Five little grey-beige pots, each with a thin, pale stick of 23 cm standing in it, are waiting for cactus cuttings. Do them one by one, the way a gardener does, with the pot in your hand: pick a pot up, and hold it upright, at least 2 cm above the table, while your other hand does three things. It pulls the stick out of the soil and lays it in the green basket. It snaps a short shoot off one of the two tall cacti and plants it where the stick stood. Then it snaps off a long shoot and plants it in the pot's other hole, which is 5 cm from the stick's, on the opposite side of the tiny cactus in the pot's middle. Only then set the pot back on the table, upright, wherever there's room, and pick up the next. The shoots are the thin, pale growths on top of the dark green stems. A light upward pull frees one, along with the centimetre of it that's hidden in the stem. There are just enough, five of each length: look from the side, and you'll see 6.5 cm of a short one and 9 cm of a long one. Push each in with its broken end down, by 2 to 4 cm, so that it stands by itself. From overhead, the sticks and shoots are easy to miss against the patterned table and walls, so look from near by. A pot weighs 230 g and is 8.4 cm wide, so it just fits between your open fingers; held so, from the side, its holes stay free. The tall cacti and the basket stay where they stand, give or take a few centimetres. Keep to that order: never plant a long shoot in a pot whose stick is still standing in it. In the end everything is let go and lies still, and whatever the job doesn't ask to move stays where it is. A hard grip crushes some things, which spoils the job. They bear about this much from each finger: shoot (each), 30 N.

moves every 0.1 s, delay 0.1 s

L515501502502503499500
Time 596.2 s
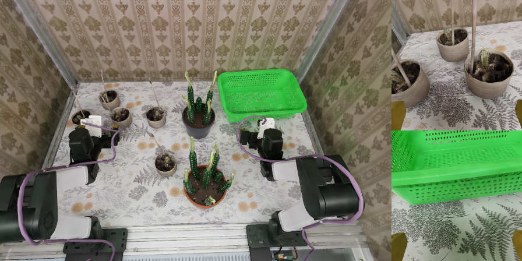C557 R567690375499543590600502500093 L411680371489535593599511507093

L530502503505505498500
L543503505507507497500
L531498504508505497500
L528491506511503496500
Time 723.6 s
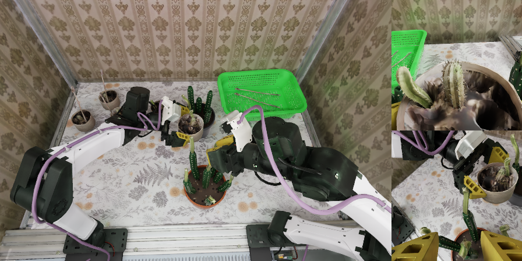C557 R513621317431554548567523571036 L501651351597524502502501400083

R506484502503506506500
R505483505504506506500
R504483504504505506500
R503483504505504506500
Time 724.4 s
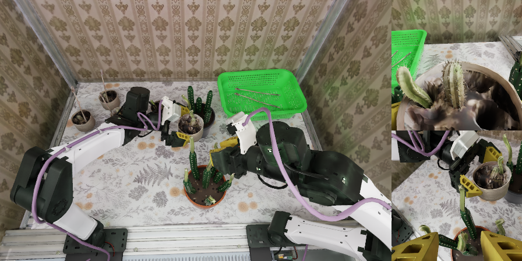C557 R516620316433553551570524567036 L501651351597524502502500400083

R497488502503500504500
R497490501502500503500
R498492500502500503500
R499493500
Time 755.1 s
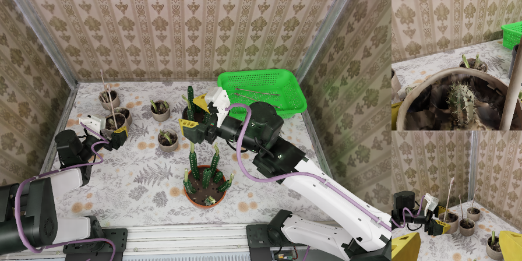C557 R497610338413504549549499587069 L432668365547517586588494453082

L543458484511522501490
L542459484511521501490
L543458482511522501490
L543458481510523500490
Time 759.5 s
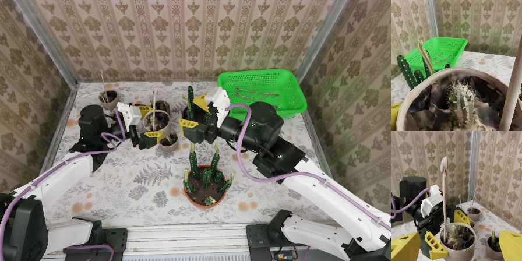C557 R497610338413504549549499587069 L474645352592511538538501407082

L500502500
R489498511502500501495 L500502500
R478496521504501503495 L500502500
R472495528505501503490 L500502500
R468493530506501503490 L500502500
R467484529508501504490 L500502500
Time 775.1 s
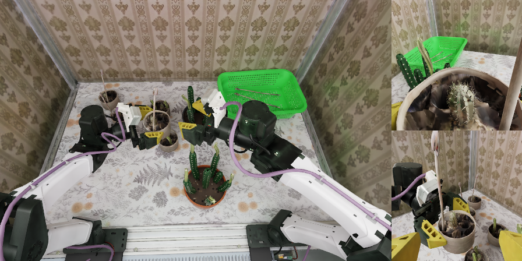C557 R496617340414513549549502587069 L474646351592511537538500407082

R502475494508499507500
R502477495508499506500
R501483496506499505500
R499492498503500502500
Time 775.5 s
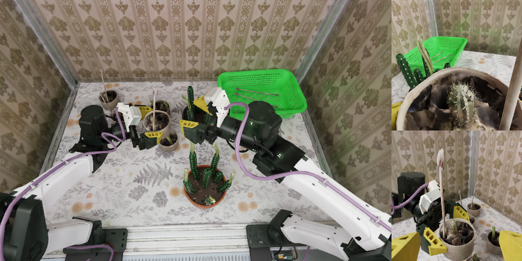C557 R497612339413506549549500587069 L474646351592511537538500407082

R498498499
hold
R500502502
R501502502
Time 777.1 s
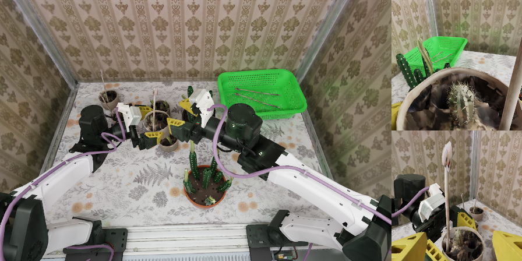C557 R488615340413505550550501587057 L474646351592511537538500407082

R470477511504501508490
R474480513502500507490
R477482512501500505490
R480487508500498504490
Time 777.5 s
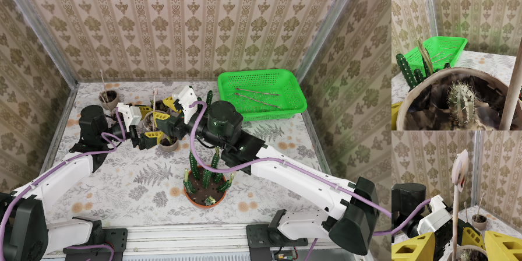C557 R477614344413501550550501587041 L474646351592511537538500407082

R487488503500498504490
R492488501501499504490
R494488500501499504490
R494487500501499504490
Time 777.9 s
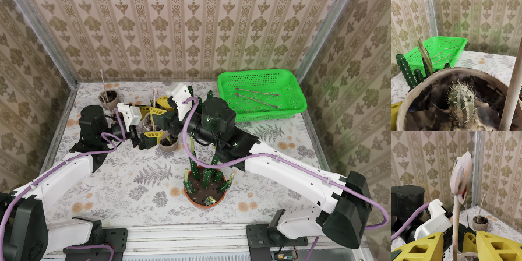C557 R474614345413502550550501587028 L474646351592511537538500407082

R494487500501499504490
R494487500501499504490
R495489500501499503492
R498493500501499502494
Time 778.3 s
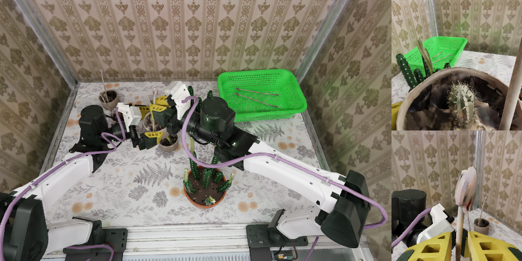C557 R473612345413500549549502587013 L474646351592511537538500407082

R499497500500500501495
R499500500500500500495
R500500501501500500495
R502500503
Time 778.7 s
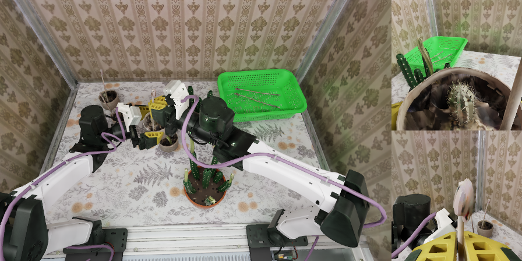C557 R472611344412499548548504588004 L474646351592511538538500407082

R501500502
R501500502
R502487502501500499505
R503473501
R504461501
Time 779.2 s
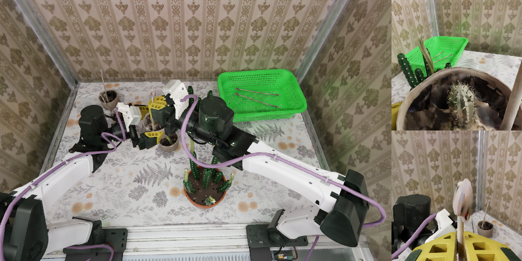C557 R472611344412499548548504588004 L474646352592511538538501408082

R506458499 L501499499
R515472503497502494500
R521487508493504488500
R529511515491506483500
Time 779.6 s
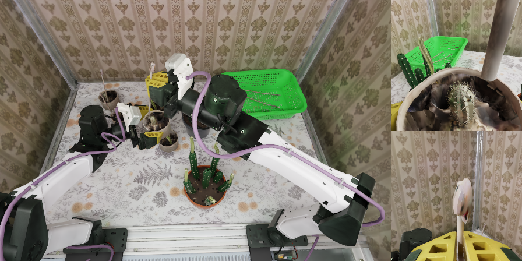C557 R475588345414489550550500587004 L474646352592511538538501407082

R533526518490507480500
R536540519489508478500
R527535509490504482500
R526531507493503483500
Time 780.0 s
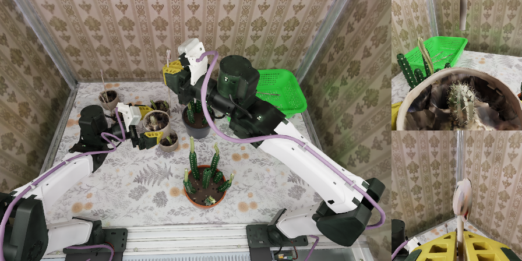C557 R485591354420503559559496580004 L474646352592511538538500407082

R526529507495502483500
R530532511496502482500
R524527506496500485500
R521530506496499485500
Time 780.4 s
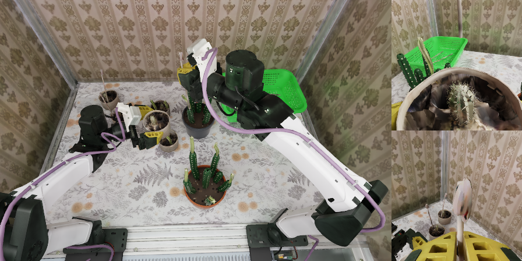C557 R493597361426515565564489576004 L474646352592511538538500407082

R520533507495498484500
R522538513495499482500
R516535509494498484500
R515538509494498484500
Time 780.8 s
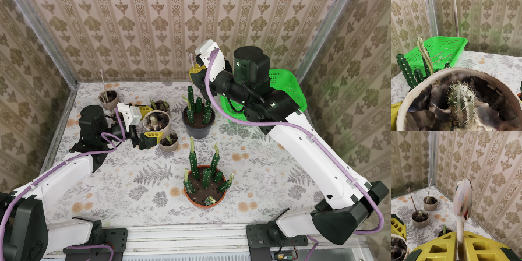C557 R500603368431524568565479573004 L474646351592511537538500407082

R517539510494498483500
R521541514494499482500
R516536510494498485500
R516536509494498485500
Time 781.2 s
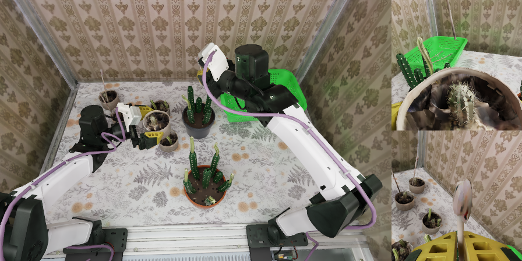C557 R506612375437534570563470571004 L474646351592511537538500407082

R519535510494498485500
R523537514494499483500
R518533509493498486500
R518534508493499486500
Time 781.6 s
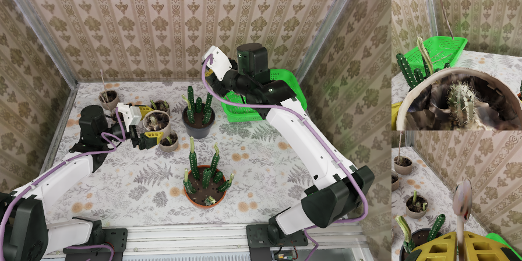C557 R512620382444542571560461570004 L474646351592511537538500407082

R521534510493499485500
R526536514494501483500
R522532510493501486500
R523534509492501485500
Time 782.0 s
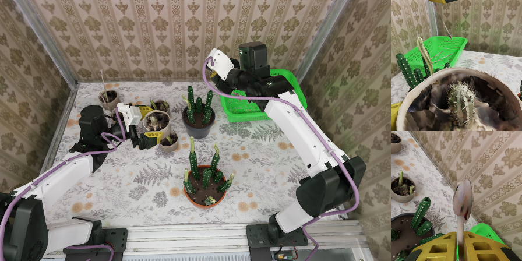C557 R518627389450550571554454570004 L474646351592511537538500407082

R526533511493502484500
R531535516493503482500
R527533510492503485500
R526535509491502485500
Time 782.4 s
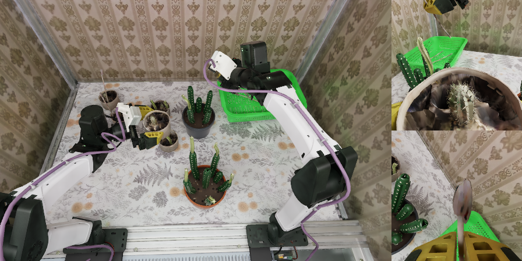C557 R525633396459556572549447569004 L474646351592511537538500407082

R527536508491501485500
R530538511491500484500
R525535507491500487500
R525536506490499487500
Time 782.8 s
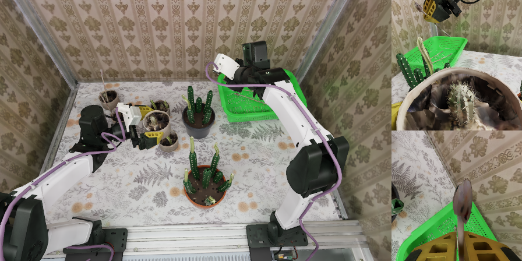C557 R532641403468562572543442569004 L474646351592511537538500407082

R525536506490499487500
R528539509490498487500
R524536504490499489500
R524539503489498489500
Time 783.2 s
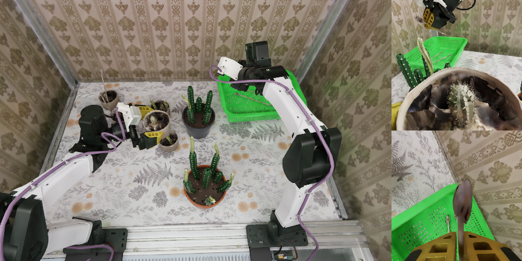C557 R539649409475567570535439571004 L474646352592511537538500407082

R523538503488497489500
R527540507488496488500
R523537502488497490500
R523541500487497490500
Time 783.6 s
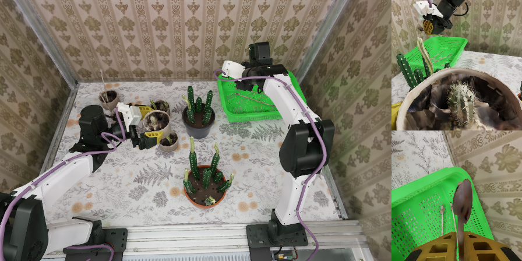C557 R546657415481571568527437573004 L474646352592511537538500407082

R522541500487496491500
R525543504487495490500
R522539499487497492500
R522541498486496492500
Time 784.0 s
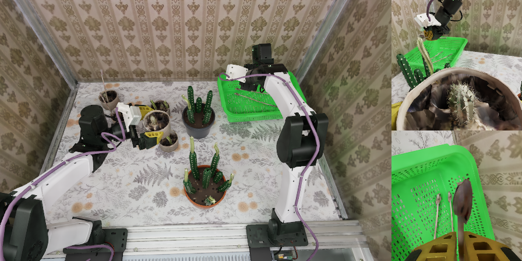C557 R553665421485575565519438576004 L474646352592511537538500407082

R521541498486496492500
R524544502486495491500
R520540496486496493500
R516544491485497494500
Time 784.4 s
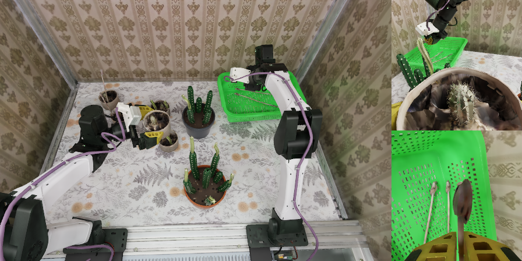C557 R559672426489577562512439578004 L474646352592511537538500407082

R511543487486497496500
R508542488488498497500
R507538488489499498500
R506536488490500499500
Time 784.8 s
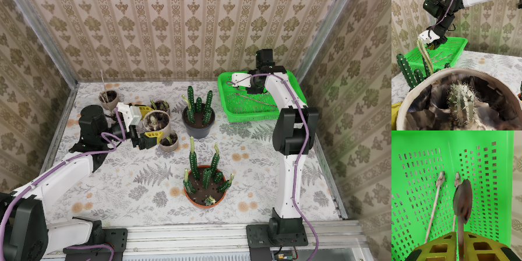C557 R563681428491581558505443582004 L474646352592511537538500407082

R504534488491500500500
R502534487491500500500
R502536486491500500500
R502537485491501500500
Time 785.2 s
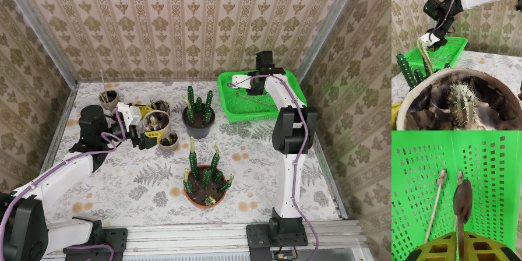C557 R564684429492581558504443582004 L474646352592511537538500407082

R502538484490501501500
R501536485490501501500
R501534485491501501500
R501532484491501501500
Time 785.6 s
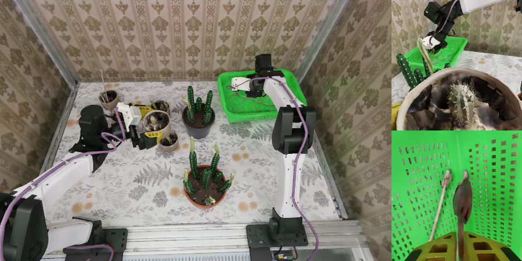C557 R564687429492581557504443582004 L474646352592511537538500407082

R501530483491501501500
R501525484491501501500
R501524484491501501500
R501523484491501501500
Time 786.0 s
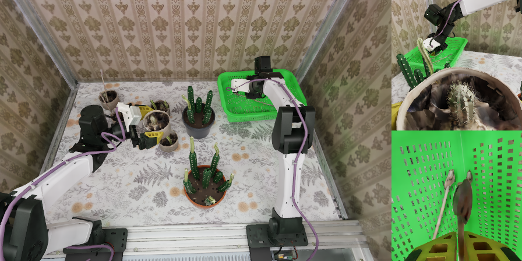C557 R564689429492582557504443582004 L474646352592511537538500407082

R501523484491501501500
R501521485491501501500
R501516488493501501500
R501512490494501501500
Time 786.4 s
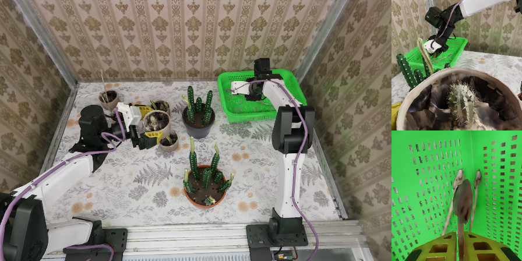C557 R564692428492583555504445583004 L474646352592511537538500407082

R501508492495501500500
R500505495497501500500
R500502497
hold
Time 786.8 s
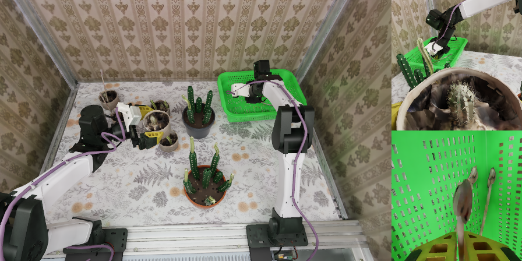C557 R565695425492586551504449586004 L474646352592511537538500407082

hold
hold
hold
R499499500500500500518
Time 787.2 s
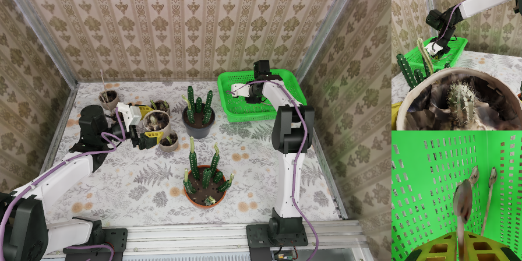C557 R565695425492586551505450586004 L474646352592511537538500407082

R499499500500500500518
R499499500500500500511
hold
hold
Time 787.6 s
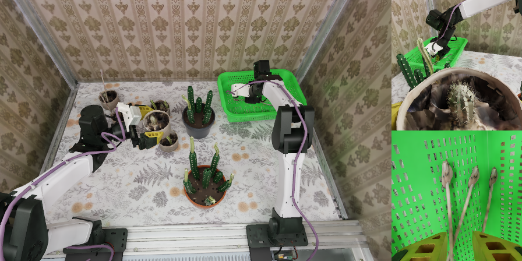C557 R565695425492586551505450586020 L474646352592511537538500407082

hold
R500477498
R500455495
R499433494
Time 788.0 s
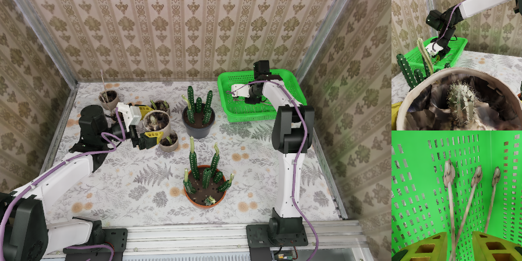C557 R565695424493587548505452587020 L474646352592511537538500407082

R499417494504500501500
R491421476502502506500
R483429457500503510500
R479439449498504513500
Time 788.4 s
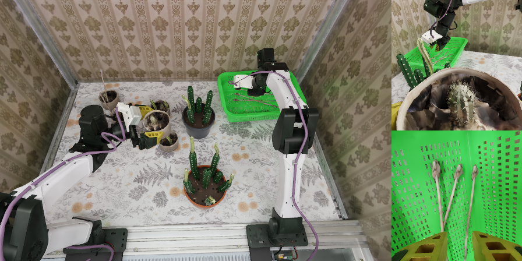C557 R565680421493588548507453588020 L474646352592511537538500407082

R477446451499504514500
R473455457499503515500
R470464456498502515505
R470466456499502515505
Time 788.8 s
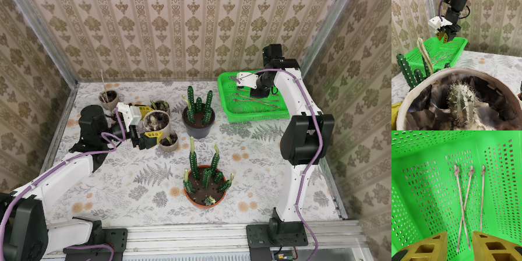C557 R562669407488589544518458589021 L474646352592511537538500407082

R470463456500501515500
R471460456501501515500
R472459457502500515500
R472463455502500515500
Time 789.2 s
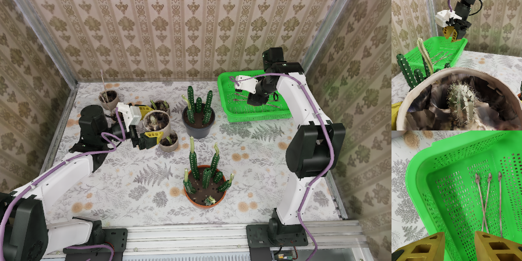C557 R556663394480589541525465590025 L474646352592511537538500407082

R472466454502499515500
R472468454502498516500
R472468454503497516500
R473469454503497516500
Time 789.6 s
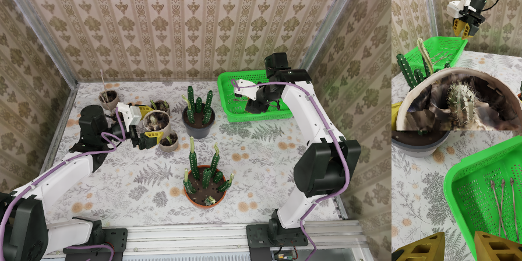C557 R552658383473588540530469590025 L474646352592511537538500407082

R472469453503496517500
R472470454504495517500
R472471453503495517505
R472471453502495517505
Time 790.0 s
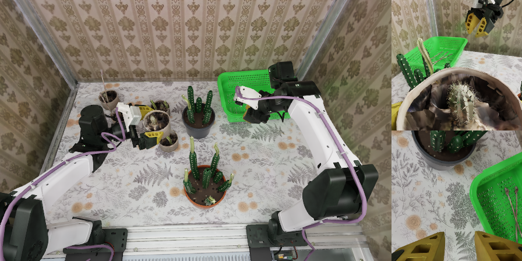C557 R547653367462584539534473590026 L474646352592511537538500407082

R472471453502495517500
R472472452500495517500
R472473451499495517500
R472472451499494517500
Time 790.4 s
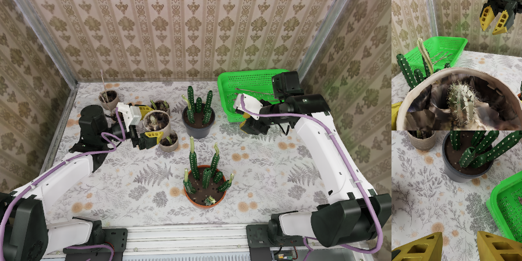C557 R541648355451579538535478591029 L474646352592511537538500407082

R473473450498494517500
R474473450497495516500
R474473450496495516500
R473474449495495515505
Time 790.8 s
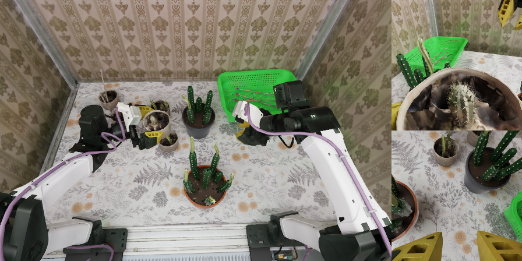C557 R535642342442574534535485592029 L474646352592511537538500407082

R474475449494494515505
R475476449494494515500
R475480450493494514500
R473484449492492513500
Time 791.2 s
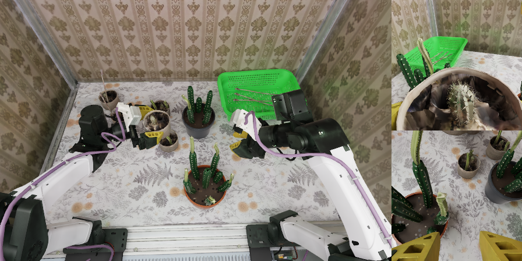C557 R529637329433569528533493594033 L474646352592511537538500407082

R474486452493492512500
R481488464494494511500
R484494472496494509506
R485497478498493508506
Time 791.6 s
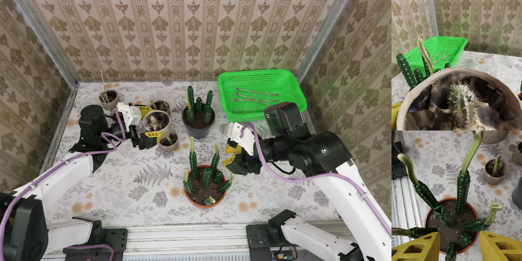C557 R523636316428567518527504596035 L474646352592511537538500407082

R483498480499491508500
R484493484502492509500
R485489487504492509500
R487488488505493510500
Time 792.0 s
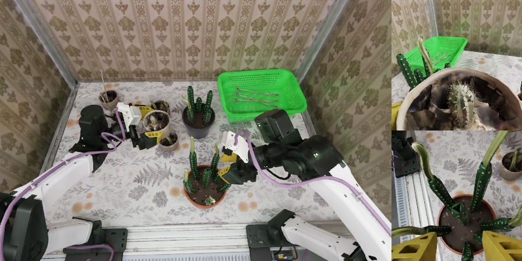C557 R520641311428568509523511597039 L474646352592511537538500407082

R488487490505493510500
R488487490505493509500
R487486490505493509500
R487487490504493509500
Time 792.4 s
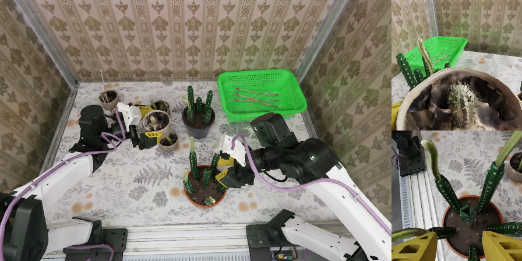C557 R518642309427568506519512597039 L474646352592511537538500407082

R490487492504494509500
R492486494505495509500
R493484495505496509500
R493484495505496509500
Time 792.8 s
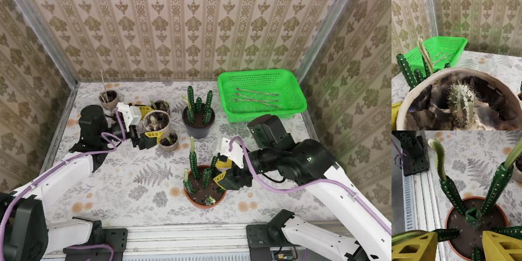C557 R517643308426568504518513598039 L474646352592511537538500407082

R493483495505496509500
R493484494506495509500
R495486495505496507500
R496491497503497505500
